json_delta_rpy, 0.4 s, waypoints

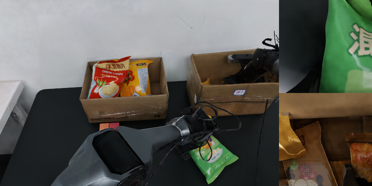R 566 -326 62, 34 0 -94, -1 -100 -1, 42. L 351 -135 33, 29 -21 -93, 50 -80 34, 100. Camera 21 44 656, 67 2 -74, -1 -100 -4

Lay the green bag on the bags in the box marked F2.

{"right": {"position": {"x": 3.5, "y": 2.6, "z": -14.7}, "grip": 0.40}, "left": {"position": {"x": 4.4, "y": 1.1, "z": 0.3}, "rotation": {"roll": -0.5, "pitch": -0.5, "yaw": -0.1}}}
